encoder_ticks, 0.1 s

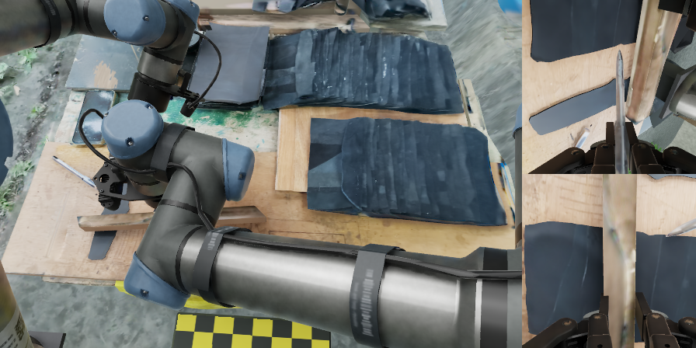R joints -14 -132 -76 -60 91 -21, 307 212 49, 0 5 -100, 99 11 0, 24. L joints -102 -121 -89 -107 103 72, 409 314 90, -66 37 -66, -74 -14 66, 11. Camera 53 14 736, 45 4 -89, 5 -100 -2
1887,549,1188,1363,3085,1804,24,885,671,1031,830,3220,2862,11

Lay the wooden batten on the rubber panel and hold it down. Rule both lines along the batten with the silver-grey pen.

1886,550,1193,1352,3085,1683,0,919,684,1024,845,3157,2806,0
